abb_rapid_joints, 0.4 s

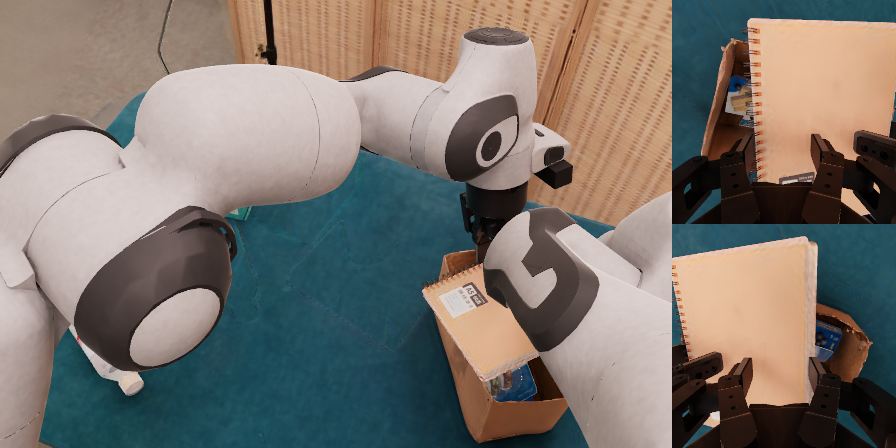R joints 12 -4 -6 -141 22 145 -16, 506 -174 211, 15 24 -96, -63 -73 -28, 50. L joints -22 28 -4 -93 -17 117 -23, 571 -93 201, -18 -23 -95, -61 -73 30, 50. Camera -1 -119 1001, 55 25 -80, 42 -91 0
T_ROB_R: MoveAbsJ [11.7,-4.3,-6.4,-140.5,21.8,144.6,-16.4], vmax, fine, tool0;
T_ROB_R: g_MoveTo 50.3;
T_ROB_L: MoveAbsJ [-22.0,28.3,-4.4,-93.3,-16.5,117.0,-23.0], vmax, fine, tool0;
T_ROB_L: g_MoveTo 49.9;

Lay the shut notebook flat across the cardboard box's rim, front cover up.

T_ROB_R: MoveAbsJ [12.9,-1.6,-5.7,-143.9,28.2,153.0,-21.6], vmax, fine, tool0;
T_ROB_L: MoveAbsJ [-22.5,30.6,-5.4,-94.1,-16.8,118.8,-22.7], vmax, fine, tool0;
T_ROB_L: g_MoveTo 50.0;
